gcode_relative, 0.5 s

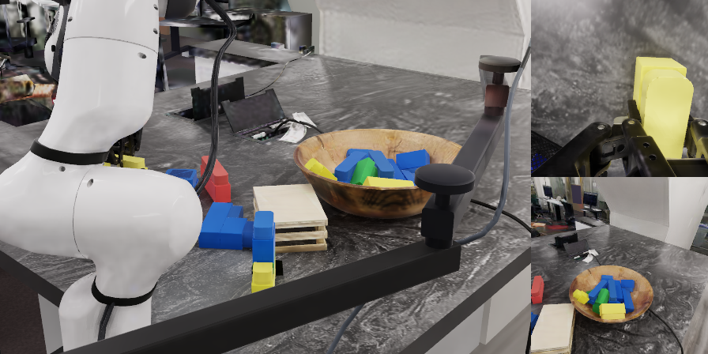R 470 435 27, 0 1 -100, 98 18 0, 32. Camera -504 -577 558, 77 51 -37, 55 -83 -1

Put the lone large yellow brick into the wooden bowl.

G91 G1 X-0.4 Y0.1 Z0.0 A0.2 B0.0 C0.0 S0.0
